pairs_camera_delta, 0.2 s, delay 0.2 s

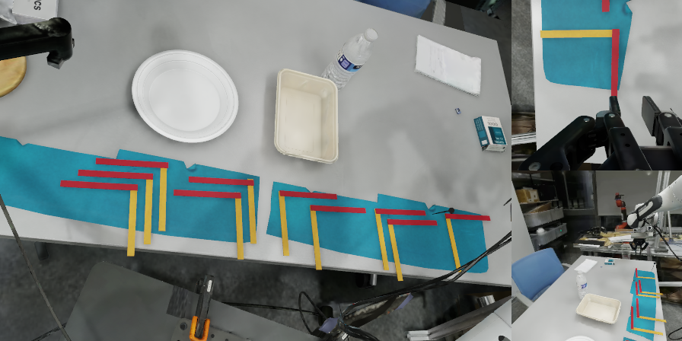R 580 52 968, -32 36 88, -5 -93 37, 28. Camera 865, 31 -36 -88

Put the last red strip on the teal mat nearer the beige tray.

done
